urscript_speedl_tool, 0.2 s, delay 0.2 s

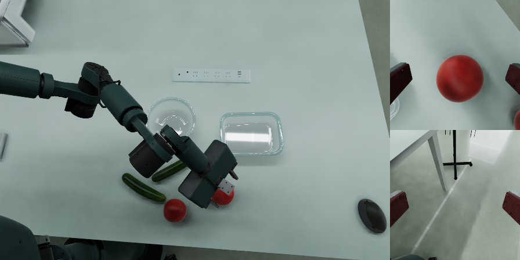R 57 655 -381, 71 62 34, 41 2 -91, 86. L 42 659 50, 40 87 -30, -60 0 -80, 85. Camera 762, -6 94 33, 100 6 0

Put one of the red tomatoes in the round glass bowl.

speedl(in_tool([0.000, 0.000, 0.000, 0.00, 0.00, 0.00]), a=5) # right
rq_move(0) # right
speedl(in_tool([-0.033, -0.002, 0.040, 0.01, 0.00, 0.01]), a=5) # left
rq_move(0) # left
